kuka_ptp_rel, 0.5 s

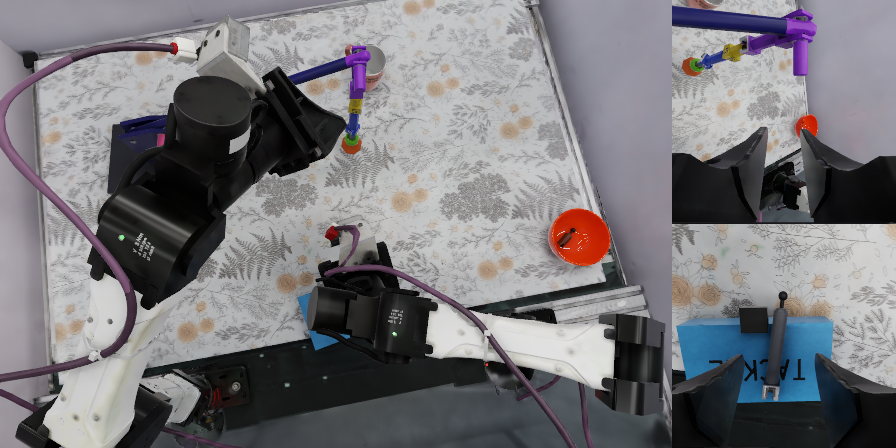R joints 71 87 66 -53 28 57, 151 -34 117, 53 8 -84, 16 -99 1, 59. L joints -39 99 124 -55 5 -52, 327 -15 397, 63 -60 -49, -11 -70 71, 28. Camera 116 9 883, 18 -3 -98, -18 -98 0

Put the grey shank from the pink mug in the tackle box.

R: PTP_REL {A1 0.00, A2 -2.96, A3 0.44, A4 -1.72, A5 -0.04, A6 0.02}
R: GRIP(60.3)
L: GRIP(28.0)
